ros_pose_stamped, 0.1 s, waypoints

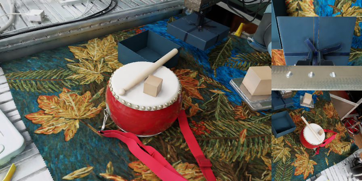R 262 -128 124, 0 0 -100, -99 -17 0, 9. Camera 850 320 445, -45 -59 -67, -82 56 6
pose: {position: {x: 0.2619, y: -0.1283, z: 0.1237}, orientation: {x: -0.766, y: 0.643, z: 0.001, w: 0.002}}
gripper: {position: 0.0095}

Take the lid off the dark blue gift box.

pose: {position: {x: 0.2629, y: -0.1287, z: 0.0937}, orientation: {x: -0.769, y: 0.639, z: 0.000, w: 0.002}}
gripper: {position: 0.0000}
